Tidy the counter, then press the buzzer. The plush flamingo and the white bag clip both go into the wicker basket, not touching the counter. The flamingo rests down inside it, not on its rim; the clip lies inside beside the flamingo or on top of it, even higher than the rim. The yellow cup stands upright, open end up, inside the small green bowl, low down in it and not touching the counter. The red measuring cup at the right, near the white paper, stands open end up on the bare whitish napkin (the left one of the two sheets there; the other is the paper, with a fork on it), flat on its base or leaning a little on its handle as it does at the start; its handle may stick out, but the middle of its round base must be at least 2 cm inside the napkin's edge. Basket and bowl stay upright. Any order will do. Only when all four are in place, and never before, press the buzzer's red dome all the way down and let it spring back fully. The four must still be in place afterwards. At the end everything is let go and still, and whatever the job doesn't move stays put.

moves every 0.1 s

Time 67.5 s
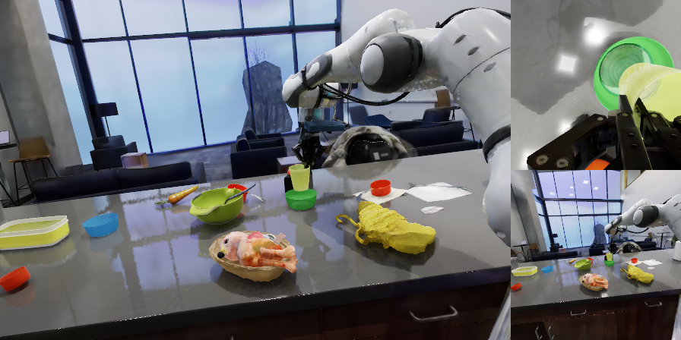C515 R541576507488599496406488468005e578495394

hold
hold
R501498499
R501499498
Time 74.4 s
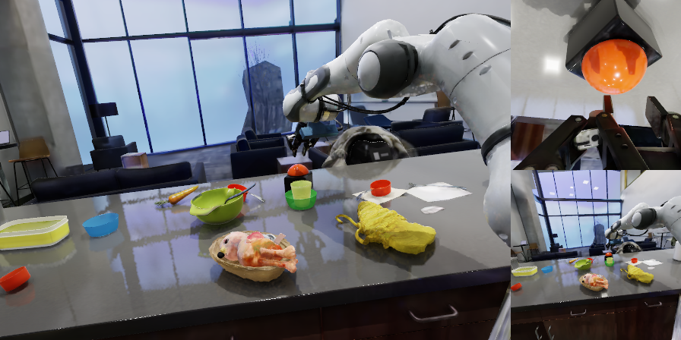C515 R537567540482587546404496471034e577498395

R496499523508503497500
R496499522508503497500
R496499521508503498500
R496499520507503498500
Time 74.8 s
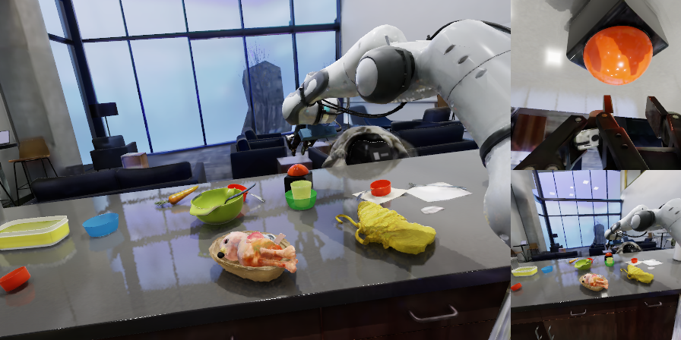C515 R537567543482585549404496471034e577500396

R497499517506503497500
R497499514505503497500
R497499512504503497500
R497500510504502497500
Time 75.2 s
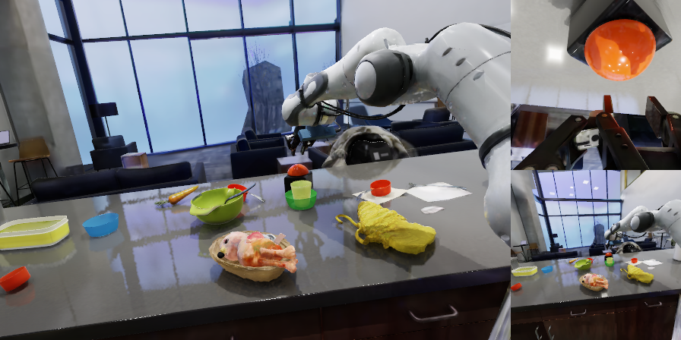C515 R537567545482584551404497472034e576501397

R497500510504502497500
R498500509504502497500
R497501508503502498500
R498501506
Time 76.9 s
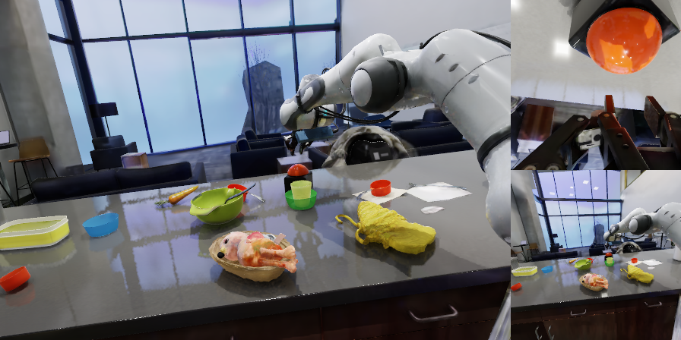C515 R536567548485583554404500474027e575504398

R500520501500500500469
R500523501500500500478
R500517501500500500487
R499514501
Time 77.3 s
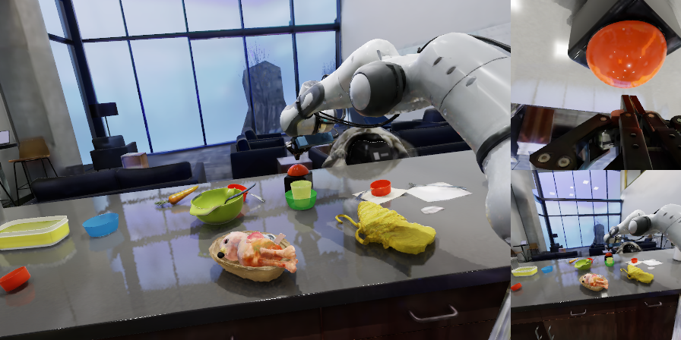C515 R536572548486583554403501474000e574505399

R499511500
R499511500
R499511500
R499511500
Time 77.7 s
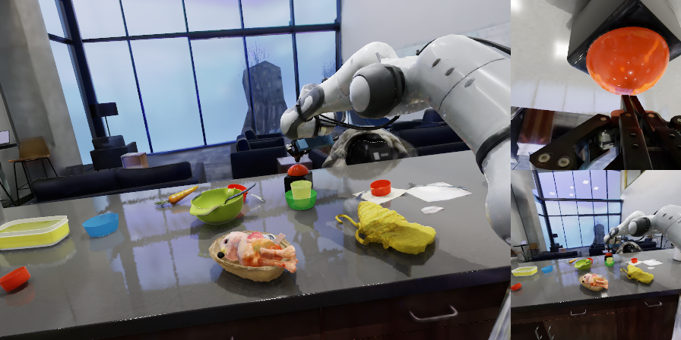C515 R536575548486583554403501474000e574506399

R499510500
R499509500
R499508500
R499508500
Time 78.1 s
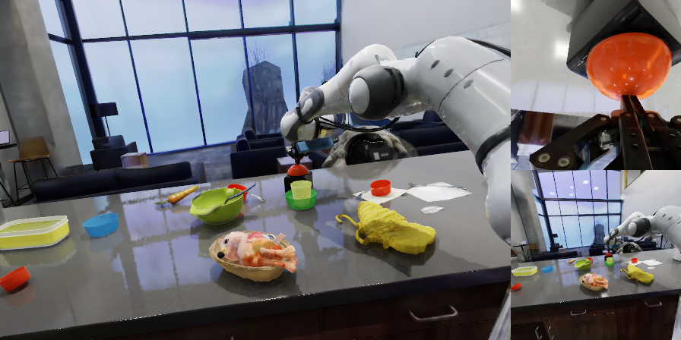C515 R536577548486583554403501474000e574507400

R499507500
R499507499
R499507499
R499507499
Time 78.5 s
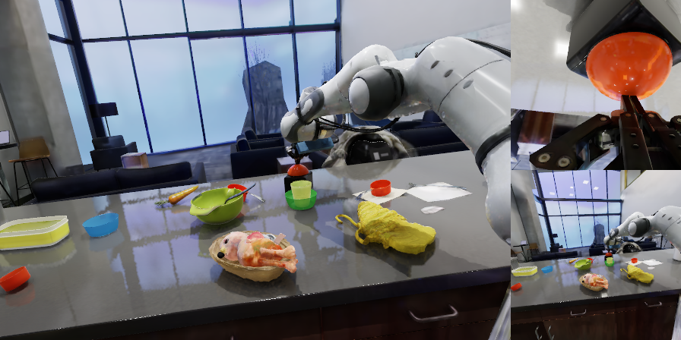C515 R536577548486583555403501474000e574507400

R499507499
R499507499
R499507499
R499506499
R499504499
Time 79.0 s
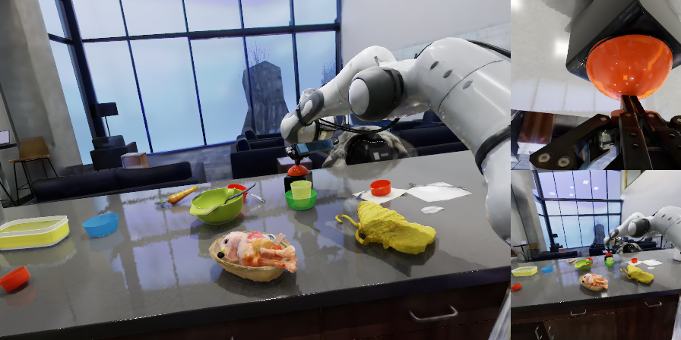C515 R536578548486582555403501474000e574507400

R499503498
R500503498
R500503498
R500503498
R500503498
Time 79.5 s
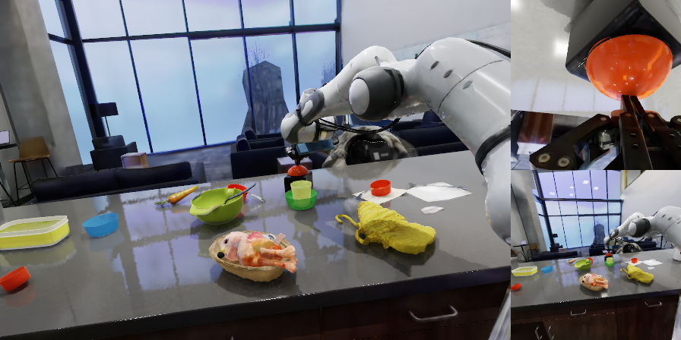C515 R536578548486582555403500474000e574507400

R500503498
R500502498
R500502498
R500502498
R500502498
R500480496499500500540
R501457494499500500540
R505443479499500500540
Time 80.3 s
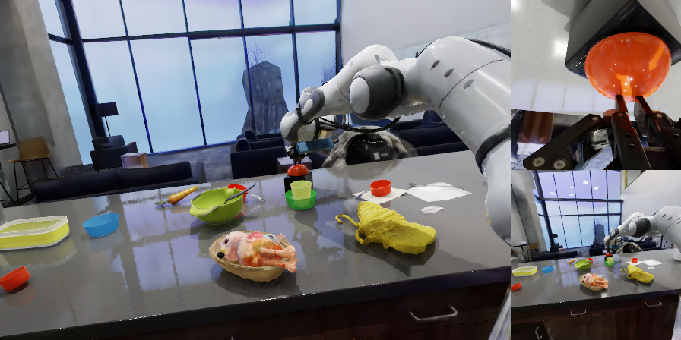C515 R536575548485582555403500474016e575506399

R509432465499500500540
R509444466499500500540
R508461471499500499540
R506477480499499499540
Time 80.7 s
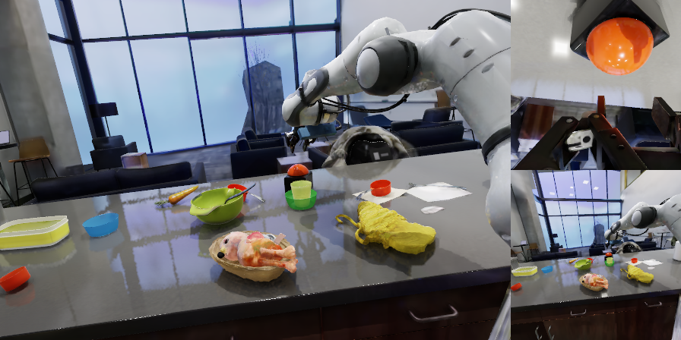C515 R537563542484582555403499474050e576495393

R504486487499499498539
R503488493500499498530
R503486497501499499521
R503485498501500499513
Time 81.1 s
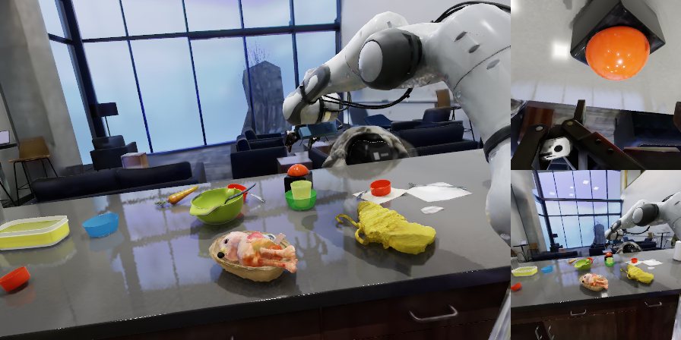C515 R538563540485583554403499474080e577493392

R502487499
R502493499
R502498500
R501502500
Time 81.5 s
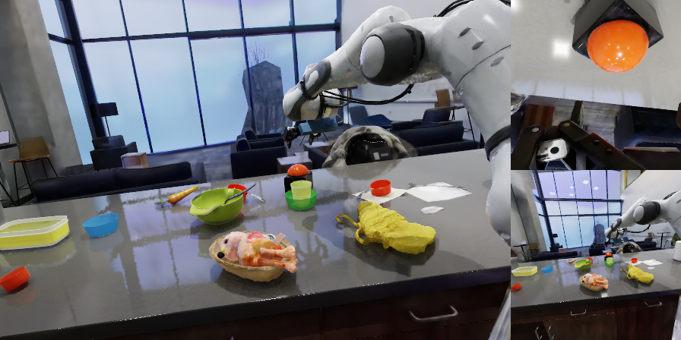C515 R538559539485583554403499474084e577491390

R501503501
R500502501
R500501502
R499500502
R499500502
R499500502
R499500502
R499500502
R499500502
R500500502
R500500502
R500500502
R500500502
R500500502
R500500502
R499500502
R499501502
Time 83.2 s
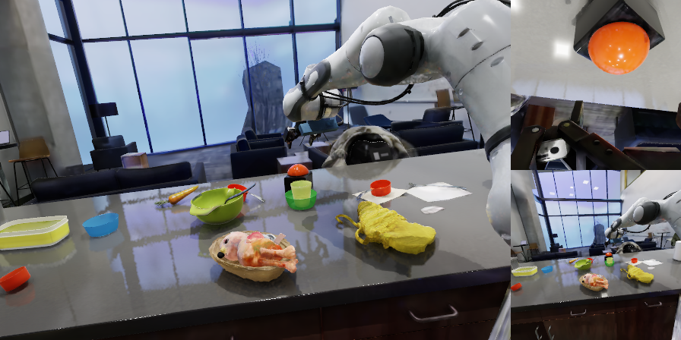C515 R538560539485583554403500474084e577491390

hold
hold
hold
hold
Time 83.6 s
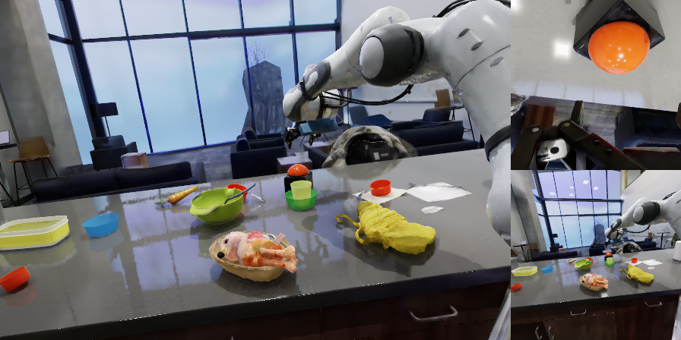C515 R538560539485583554403500474084e577491390

done
